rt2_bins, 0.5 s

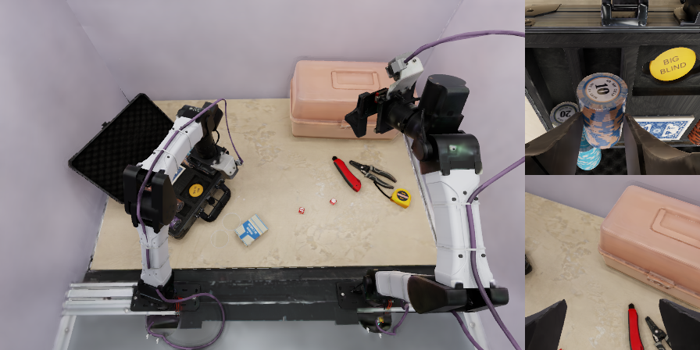R 374 -240 394, 85 39 -37, 42 -91 0, 90. L 410 211 101, -3 1 -100, -86 51 3, 39. Camera -83 7 925, 47 0 -88, -1 -100 -1

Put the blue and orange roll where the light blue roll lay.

0 128 128 128 128 128 128 0 128 130 115 128 128 128 255
